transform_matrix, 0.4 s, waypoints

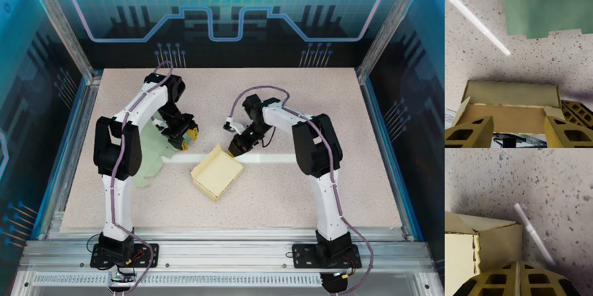R 342 -23 24, -28 61 -74, 62 -47 -62, 0. L 347 122 96, -26 -36 -90, 83 -56 -1, 40. Camera -167 7 946, 50 0 -86, 0 -100 0
right matrix: 0.731 0.621 -0.285 0.342 0.639 -0.475 0.605 -0.023 0.241 -0.624 -0.743 0.024; gripper: 0.000
left matrix: 0.499 0.828 -0.257 0.347 0.743 -0.561 -0.364 0.122 -0.446 -0.009 -0.895 0.096; gripper: 0.040

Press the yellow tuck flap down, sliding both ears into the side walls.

right matrix: 0.706 0.708 -0.030 0.344 0.565 -0.537 0.626 -0.032 0.427 -0.458 -0.779 0.083
left matrix: 0.499 0.828 -0.256 0.347 0.744 -0.561 -0.364 0.122 -0.445 -0.009 -0.895 0.096
